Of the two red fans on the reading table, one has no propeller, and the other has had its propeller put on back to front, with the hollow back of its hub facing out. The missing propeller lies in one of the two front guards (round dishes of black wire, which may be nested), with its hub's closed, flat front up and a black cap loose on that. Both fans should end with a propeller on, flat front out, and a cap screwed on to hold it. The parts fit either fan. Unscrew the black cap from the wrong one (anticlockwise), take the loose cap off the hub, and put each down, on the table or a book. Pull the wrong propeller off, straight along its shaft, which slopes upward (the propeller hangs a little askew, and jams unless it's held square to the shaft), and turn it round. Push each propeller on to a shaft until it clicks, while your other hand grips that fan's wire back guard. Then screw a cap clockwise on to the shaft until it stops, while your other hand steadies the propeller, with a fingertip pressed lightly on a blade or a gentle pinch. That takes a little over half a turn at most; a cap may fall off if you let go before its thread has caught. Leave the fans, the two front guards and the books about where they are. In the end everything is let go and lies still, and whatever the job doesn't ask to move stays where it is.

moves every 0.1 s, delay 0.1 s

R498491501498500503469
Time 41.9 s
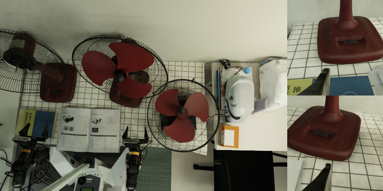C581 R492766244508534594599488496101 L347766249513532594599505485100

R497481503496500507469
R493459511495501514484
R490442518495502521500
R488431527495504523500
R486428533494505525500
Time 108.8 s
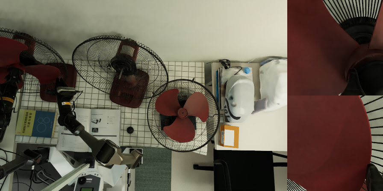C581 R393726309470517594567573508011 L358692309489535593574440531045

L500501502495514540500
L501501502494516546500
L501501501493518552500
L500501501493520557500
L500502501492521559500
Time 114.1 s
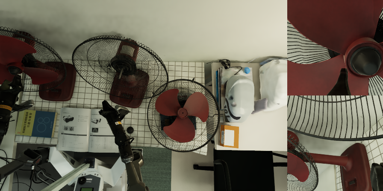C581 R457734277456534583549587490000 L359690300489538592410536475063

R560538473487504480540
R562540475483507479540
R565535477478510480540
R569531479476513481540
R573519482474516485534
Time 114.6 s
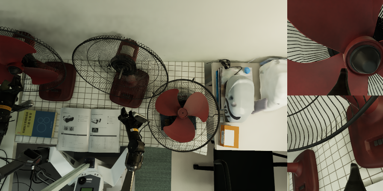C581 R485749267481563576568564464063 L359690300489537592410535475063

R576512485474518488517
R577507489474519492500
R578505492474520494500
R578504496475521497500
R579505499477522498500
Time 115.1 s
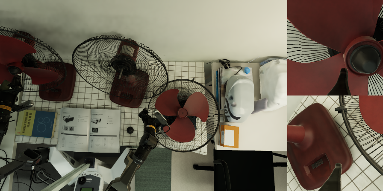C581 R519752263509587549559535427080 L359690300489537592410536475063

R579510501478522500500
R578513503480522500500
R573518502481522500500
R568522501483521500500
R551520500487517500500
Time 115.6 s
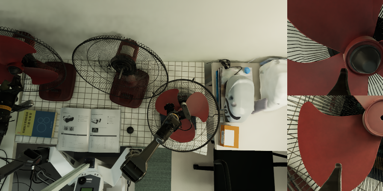C581 R552758264521596518532511406080 L359690300489537592410536475063

R536516500490512501500
R518509500494507501500
R507503501497503501500
hold
hold
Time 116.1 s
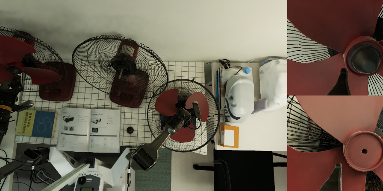C581 R561762263522597508521503402080 L359690300489537592410536475063

hold
R499501501
R499501501
hold
hold
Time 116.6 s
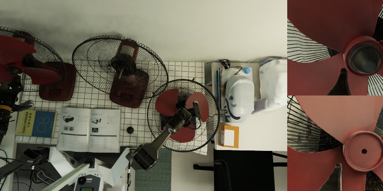C581 R561762263522597507521503402080 L359690300489537592410536475063

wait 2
R500505502
R501509502500500502500
R503518503499500503500
R504525504499499505500
R504527505500499504500
R505527505501499503500
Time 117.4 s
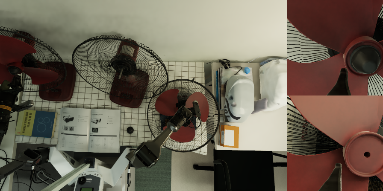C581 R562769264517598504521501402080 L359690300489537592410536475063

R504523504
R503520502
R502515501
R502511501
R501508500
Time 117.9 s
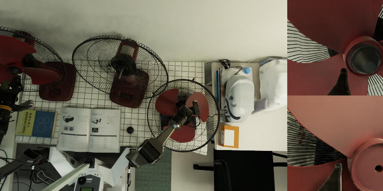C581 R563775265516599504521501402080 L359690300489537592410536475063

R500506499
R500504499
R500504499
R500503500
R500503500
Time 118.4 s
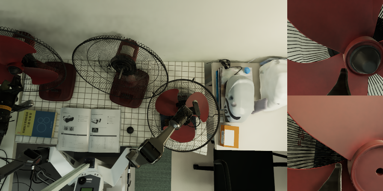C581 R563776265516599505521501402080 L359690300489537592410536475063

R500503500
R500502500
hold
hold
hold
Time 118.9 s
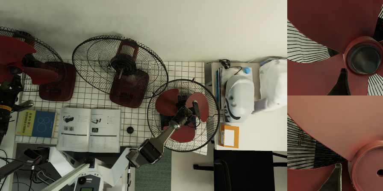C581 R563777265516599506521502402080 L359690300489537592410536475063

R500500500500501500460
R500500500500501500460
R500500500500500500460
R500500500500500500460
R500500500500500500460
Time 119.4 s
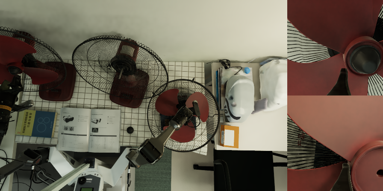C581 R563777265516599506521502402064 L359690300489537592410536475063

R500500500500500500460
hold
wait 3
R499495499 L500500500500500500472
R498491499501501499490 L500500500500500500472
R496479498501501497490 L500500500500500500486
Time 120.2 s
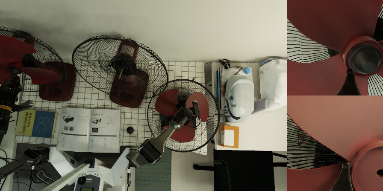C581 R563777265516599506521502402064 L359690300489537592410536475037

R493468497501500496490 L500500500
R491454493501499493490 L500500500
R492446489501499490490
R492437481502498485490
R492432474502498481490
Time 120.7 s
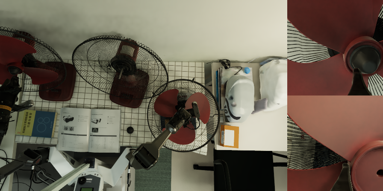C581 R560762261524597507522502402064 L359690300489537592410536475036

R489431465502498479490
R486433459501498478490
R483436456501498477490
R482438455502499477490
R478439456504498476490 L502500500500500497500
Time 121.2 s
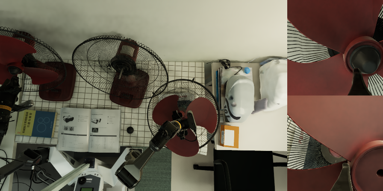C581 R554736246551585512525498403064 L359690300489537592410536475036

R474440456506498475490 L504500499499501494500
R468441465510493475490 L513501494497503481500
R463441473513489475490 L522501489495504469500
R458446494516481479490 L533496483493506456500
R456451510518475482490 L540493480491507448500
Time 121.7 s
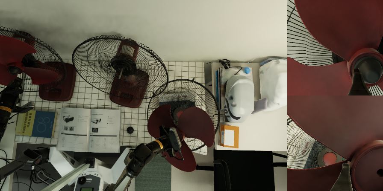C581 R540713235572561532539503408064 L365692297503544590422557474036

R454459527516470488490 L544490478487507445500
R453464538515468492490 L547489477485507444500
R451468545513469494490 L547488476481506444500
R449467548513469496490 L547488476478506445500
R449467547512472496490 L546486477475507446500
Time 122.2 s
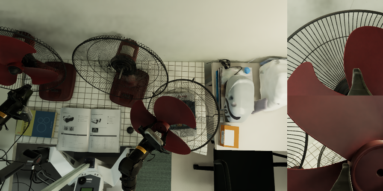C581 R518703250553547571575512435064 L383690287544547576477588459036

R448469548510474495490 L545485477473508447500
R445472549509476494490 L543485477470509449500
R445472549509479493490 L542485478468510451500
R445472548510482490490 L541484479465512453500
R444471547511484487490 L540486479463515455500
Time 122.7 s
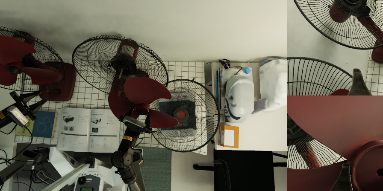C581 R498697268531540586592509462064 L399685278577532556524567430036

R445472546512486485490 L537488482462516459500
R446472544514487484490 L533489485462517462500
R456476538513490487490 L524490490469514470500
R467480531512492490490 L516491494477511477500
R482482521509495495490 L510495497486507487500
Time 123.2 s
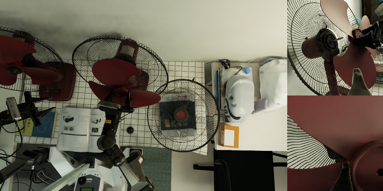C581 R476694289521525595598491481064 L411679271595505530530509405036

R493485514507498498490 L506498498492505493500
R499485506505499500490 L504501500496503497500
R501485502505500500490 L503502501497503498500
R501484500505500500490 L503502501497502498500
R501485500504500500490 L503502501498502498500
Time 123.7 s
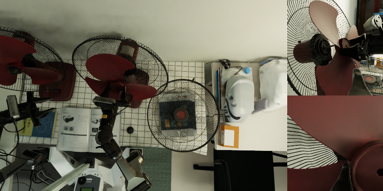C581 R474693292519523596598489483064 L412678271596501528528503404036

R501486500504500500490 L502502501
R501486500504500500490 L502501501
R501489499504500500490
R501492500
R500495500
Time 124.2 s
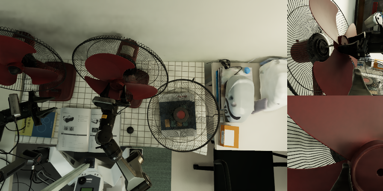C581 R474691292519519596598490482064 L413679271596501527527500404036

R500497499
hold
hold
hold
L503505506496496499500
L506511512492492498500
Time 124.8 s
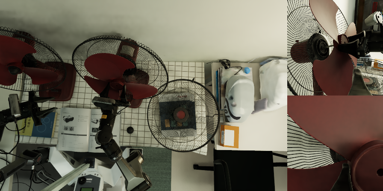C581 R474690292519519596598490482064 L413679271597501526526501403036

L512525526484483496500
L514536538478475495500
L513547544474468494500
L509554546473464493500
L506560546472461491500
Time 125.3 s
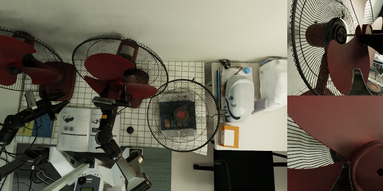C581 R474690292519519596598490482064 L421694282585507553552471420036

L502563544473459490500
L507558536476460489500
L512552529480461488500
L516537523487469490500
L517522520493476491500
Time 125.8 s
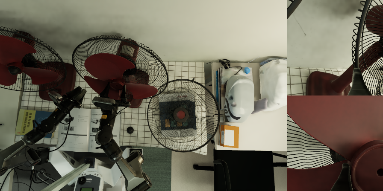C581 R474690292519519596598490482064 L429721295550523583577444469036

L512506520498486494500
L507498521501492496500
L502494518502496497500
L500493515502497498500
L497492511502497498500
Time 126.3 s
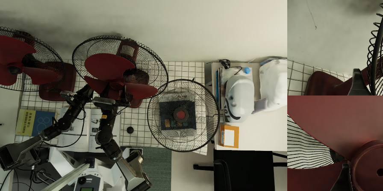C581 R474690292519519596598490482064 L435726300542524587577440479036

L496491508503498499500
L495491506502498499500
L495491505
L495491505502498499500
L495492505
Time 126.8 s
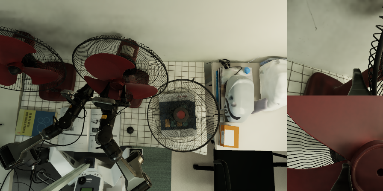C581 R474690292519519596598490482064 L435725301542524588577439480036

L496493504
L497495503
L498496502
L498498501
hold
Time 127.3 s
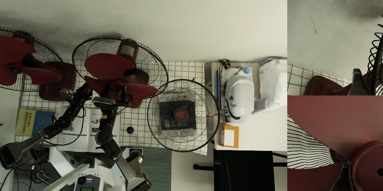C581 R474690292519519596598490482064 L434724302541523589577439480036

hold
hold
hold
L500500500500500500463
L500500500500500500463
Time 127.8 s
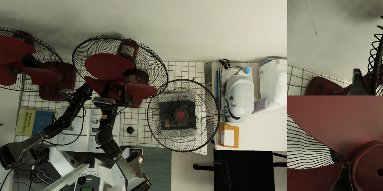C581 R474690292519519596598490482064 L434724302541522589577439480021

L500500500500500500479
L501499499500501500493
L501499499500501500493
L501499499501501500493
hold
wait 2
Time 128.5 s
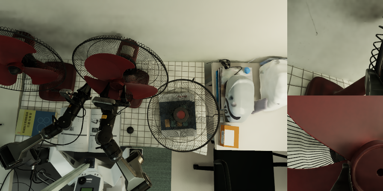C581 R474690292519519596598490482064 L434724303540522589577439480008

hold
R501502503
R501503505499500500490
R502505510
R503507514498500500490
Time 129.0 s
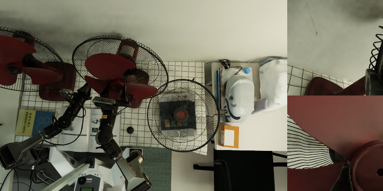C581 R475690293520518596598490482064 L434724303540522589577439480008

R502508517
R500509518
R499507516
R499505515
R500505515
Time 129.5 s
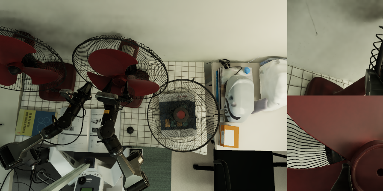C581 R476693298520520596598490481064 L434724303540522589577439480008

R500505515
R500505514
R499504514
R501504512
R502504510
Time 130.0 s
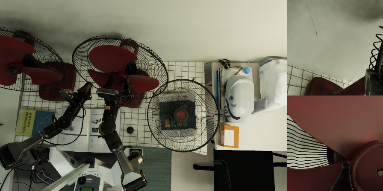C581 R476694302519520596598490482064 L434724303540522589577439480008

R502504509
R501504508
R501504508
R502504508
R502504508
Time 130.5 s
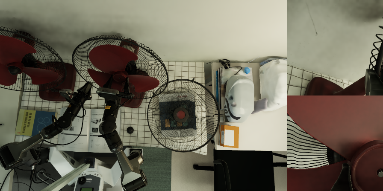C581 R476694302519520596598491483064 L434724303541522589577439480008

R501503506
R501502503
R501502503
R501502503
R501502503
R501502503
R501502503
R501502503
R501502503
R501502503
R501502503
R501502502
R501501501
R500501500
R500501499
R499500493499501499519
R498499488499501499519
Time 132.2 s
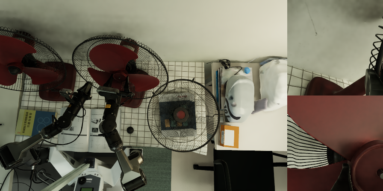C581 R477694303519520596598491482066 L434724303541522589577439480008

R496501476497500499516
R496504465496500500500
R499522456488499498488
R502541453481497497488
R503562452473495494494 L498499496500500500519
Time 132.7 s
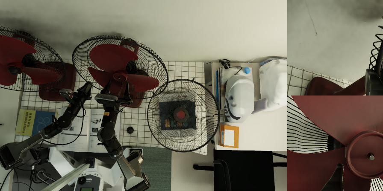C581 R476696292518526595598488484071 L434724303541522589577439480008

R502574453468492493500 L496499492499500500519
R501582455465490492500 L496497488499499498513
R500584456465489491500 L497498486497498495500
R501585457465489492500 L502499489496498493474
R503584458465489492500 L507499494495499492474
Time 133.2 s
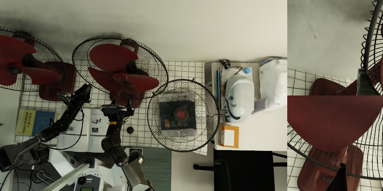C581 R476725276512562577597475505071 L433720298541520589580446475011

R503582456465488494500 L510500499495499492489
R502581454466487495500 L510499502495499492500
R501579452467486496500 L509502503495499492500
R500578450467485496500 L507507503495498493500
R500578449467484498500 L506509503495498493500
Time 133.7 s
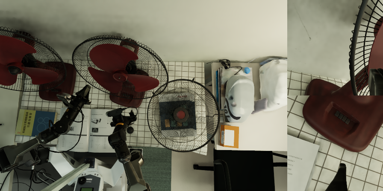C581 R478756261507589546592476532071 L434718297542519589579445474000

R500578448467484499500 L505509502495498493500
R500573449469485501500 L505508503495498493500
R499567451472486503500 L505508503495498493500
R498551460479489504500 L504507502495499493500
R498537467484492504500 L502504501496499494500
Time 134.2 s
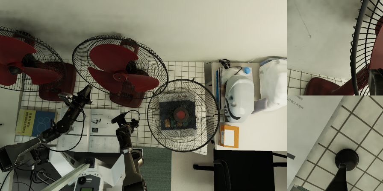C581 R480783243503600509583493555070 L436720298542520588578443476000

R497521478490496503500 L501502500497499496500
R497511485494498502500
R497506488496499501500
R497505488496499501500
R497505488496500501500
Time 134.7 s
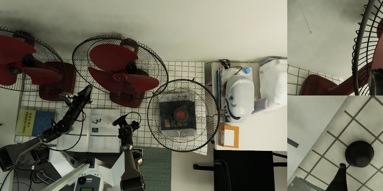C581 R480787241501600504581497558070 L436720298542521588576439478000

R497506488496500501500
R497504490497499501500
R498502494
R499501497
R499500498
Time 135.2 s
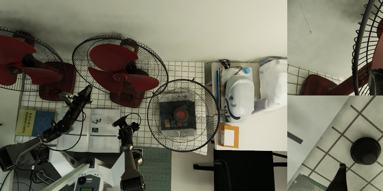C581 R479788239500600501581500558070 L436720298542521588576439478000

hold
hold
hold
hold
R501506500500498500492 L500499504
R501512500500496500492 L500498508501501501500
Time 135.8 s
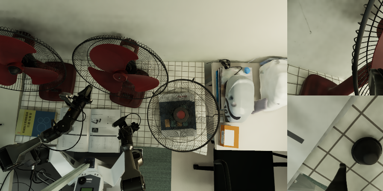C581 R479789238500600500581500559066 L436720298542521588576439478000

R502522499500494500500 L501498514501501503500
R502529501501492500500 L501498519501501503500
R501528502501494500500 L502500520501501503500
R501525503501497500500 L504502518
R501518504 L505503516
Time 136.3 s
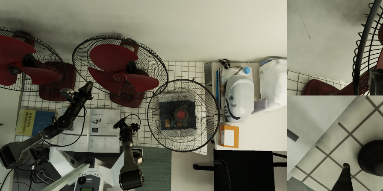C581 R479799237500600499575500566063 L437719304541521589578441478000

R501513503 L505503514
R501508503 L503502511
R501505502 L502501508
R501503502 L500501505
R501502502 L499500504
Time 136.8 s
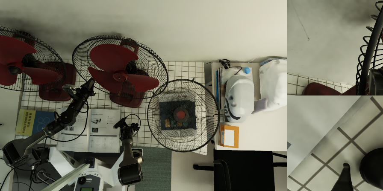C581 R479802237500600500575500566063 L439721307542521588578442477000

R501502502 L499500503
R501502502 L499500503
R501502502 L499500502
R501502502 L499500502
R501502501 L499500502
R501502502
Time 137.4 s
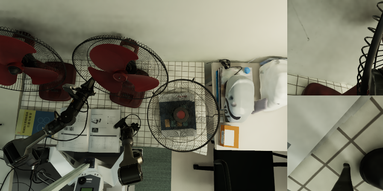C581 R479802237500600500575500566063 L439721308542521588578441477000

R501502502
R501502501
R501502502
R501502502
R501502502
R501502501 L500500500500500500514
R501501501 L500500500500501500512
R501501501501500500460 L500500500500500500507
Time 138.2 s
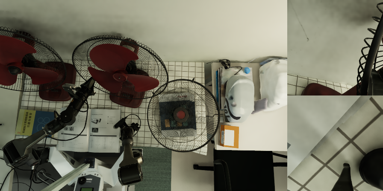C581 R479802237500600500575500566063 L438720308542521588578441477008

R501501501501500500460
R501501500500500500460
R500501500500500500460
R500501500500500500460
R501501500500500500460
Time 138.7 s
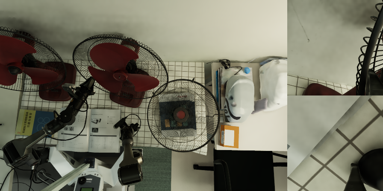C581 R479802237500600500575500566046 L438720308542521588578441477009

hold
hold
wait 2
R500495500
R500490501
R500475505502496499490
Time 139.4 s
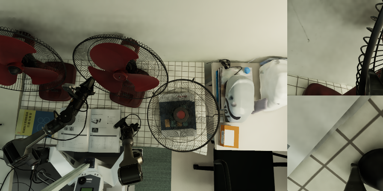C581 R479802237500600500575500566046 L438720308542521588578441477009

R499461511504492498490
R498446522508482495490
R498437530512473492490
R499430535516467488490
R499426537518465486490
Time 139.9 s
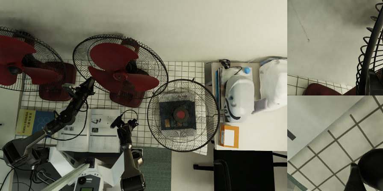C581 R478783247504599513557487581046 L438720308542521588578441477009

R500423536519465484490
R500421535520466483490
R499420533520467481490
R499419532521469480490
R499418531521471479490
